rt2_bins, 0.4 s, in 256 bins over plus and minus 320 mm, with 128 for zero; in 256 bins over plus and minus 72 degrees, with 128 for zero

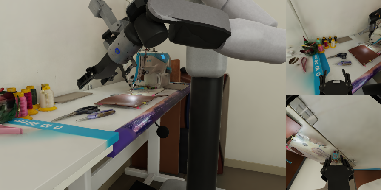R 439 -239 35, -33 -32 -89, 80 -60 -9, 37. L 257 424 135, 75 -32 -58, -38 -93 3, 70. Camera -122 987 224, 37 -91 -19, -93 -37 0

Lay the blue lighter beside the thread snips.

0 127 126 126 128 128 128 118 128 128 128 128 128 128 0
